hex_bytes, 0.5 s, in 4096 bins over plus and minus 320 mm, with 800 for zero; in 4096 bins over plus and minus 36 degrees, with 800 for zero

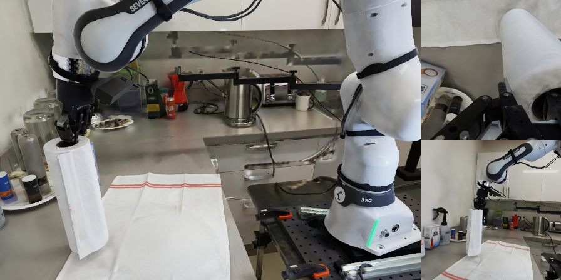R -314 293 613, -19 98 2, -8 1 -100, 28. Camera 795, 0 41 91, 100 0 0

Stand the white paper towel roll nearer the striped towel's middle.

91E7A089080881181EFFF
